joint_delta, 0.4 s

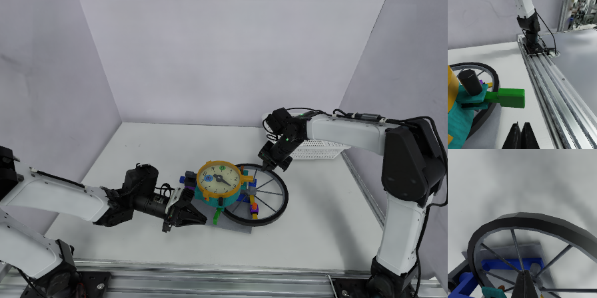R joints 33 110 88 -48 -9 66, 356 -137 115, 19 31 -93, -49 -79 -37, 0. L joints -49 83 24 36 48 21, 130 64 144, -16 -95 -27, -98 18 -6, 0. Camera -174 11 666, 75 0 -66, 2 -100 2

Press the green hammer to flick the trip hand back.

L471527526528467480500
